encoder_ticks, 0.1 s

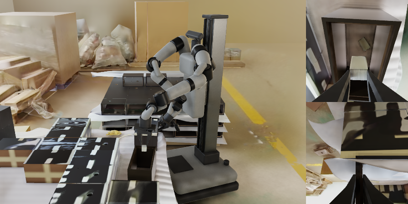R joints -68 -18 -132 -102 -31 77 -64, 258 50 39, 56 -23 -80, 38 93 0, 9. L joints -57 61 -53 -65 -21 -30 -66, 477 450 178, 8 5 -100, -92 39 -5, 23. Camera 852 1648 851, -31 -89 -34, -94 33 0
1276,1841,544,885,1697,2929,1324,9,1404,2743,1450,1311,1807,1712,1294,23

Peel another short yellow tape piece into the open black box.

1276,1841,544,885,1697,2929,1324,0,1449,2707,1467,1352,1763,1701,1334,19
